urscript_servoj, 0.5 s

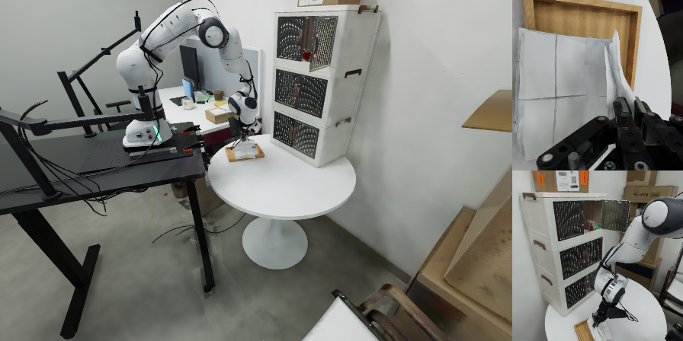R joints -7 54 18 -117 66 163 -60, 488 159 111, 1 50 -87, 2 87 50, 9. Camera 124 -1101 755, 28 78 -56, 94 -34 0
servoj([-0.1295, 0.9509, 0.3105, -2.0485, 1.1503, 2.8397, -1.0511])
rq_move(228)

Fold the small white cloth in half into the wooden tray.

servoj([-0.0831, 0.9871, 0.3114, -2.0067, 1.1659, 2.8829, -1.0026])
rq_move(255)
